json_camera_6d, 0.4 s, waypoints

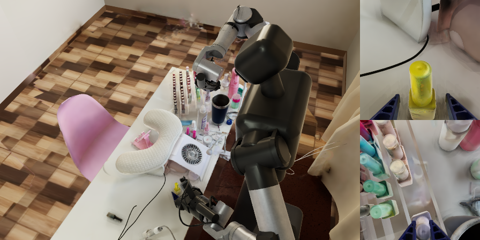R 145 -153 1475, 11 14 98, 98 16 -13, 16. L -12 312 1290, -55 -24 80, 78 -48 40, 49. Camera 1217, 0 -64 -76
{"right": {"position": [0.145, -0.153, 1.475], "rotation": [0.175, -0.977, 0.122, 0.978, 0.158, -0.135], "gripper": 0.016}, "left": {"position": [-0.012, 0.312, 1.290], "rotation": [-0.289, -0.844, -0.452, 0.782, -0.480, 0.397], "gripper": 0.049}}

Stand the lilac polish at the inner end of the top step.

{"right": {"position": [0.146, -0.149, 1.481], "rotation": [0.175, -0.977, 0.120, 0.978, 0.159, -0.137], "gripper": 0.009}, "left": {"position": [-0.015, 0.316, 1.301], "rotation": [-0.287, -0.845, -0.451, 0.782, -0.479, 0.399], "gripper": 0.050}}
